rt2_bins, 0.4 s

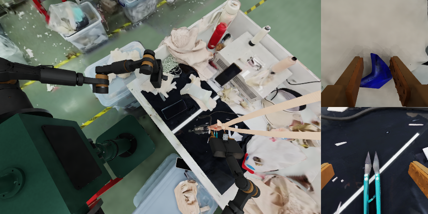R 644 -358 494, 49 51 -71, 72 -69 0, 72. L 576 126 490, 13 -12 -98, -71 -70 0, 24. Camera 368 -141 1228, 14 17 -98, 79 -62 0

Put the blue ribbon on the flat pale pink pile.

0 128 128 128 128 128 128 1 128 128 123 128 128 128 132
